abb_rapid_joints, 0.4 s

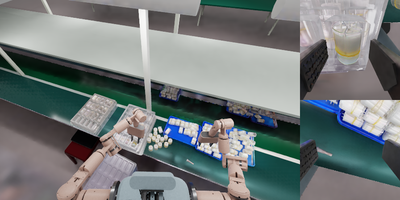R joints -54 65 89 -104 31 139 9, 417 -422 187, -1 -1 -100, -1 -100 1, 82. L joints -149 -105 150 -48 -53 109 -34, 454 159 168, -28 10 -96, -35 -94 0, 52. Camera -53 -9 1343, 63 3 -77, 2 -100 -3
T_ROB_R: MoveAbsJ [-53.8,64.6,89.4,-103.7,31.0,138.6,9.1], vmax, fine, tool0;
T_ROB_R: g_MoveTo 82.0;
T_ROB_L: MoveAbsJ [-149.5,-104.7,149.6,-47.9,-52.6,108.9,-33.8], vmax, fine, tool0;
T_ROB_L: g_MoveTo 51.6;

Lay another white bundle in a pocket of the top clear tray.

T_ROB_L: MoveAbsJ [-148.6,-103.7,148.2,-54.2,-51.2,111.0,-35.5], vmax, fine, tool0;
T_ROB_L: g_MoveTo 51.9;
